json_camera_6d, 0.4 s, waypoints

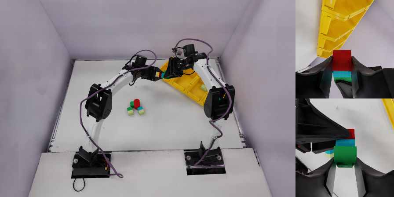R 117 -136 966, -64 8 77, 77 1 64, 31. L 80 -145 1001, 66 -4 75, 19 -96 -21, 31. Camera 947, 0 -51 -86
{"right": {"position": [0.117, -0.136, 0.966], "rotation": [-0.044, -0.997, 0.069, 0.770, 0.010, 0.638], "gripper": 0.031}, "left": {"position": [0.080, -0.145, 1.001], "rotation": [-0.725, -0.279, 0.630, 0.186, -0.960, -0.211], "gripper": 0.031}}

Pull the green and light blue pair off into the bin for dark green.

{"right": {"position": [0.131, -0.128, 0.948], "rotation": [-0.043, -0.997, 0.069, 0.770, 0.011, 0.638], "gripper": 0.000}, "left": {"position": [0.080, -0.144, 1.001], "rotation": [-0.724, -0.284, 0.629, 0.191, -0.958, -0.212], "gripper": 0.000}}
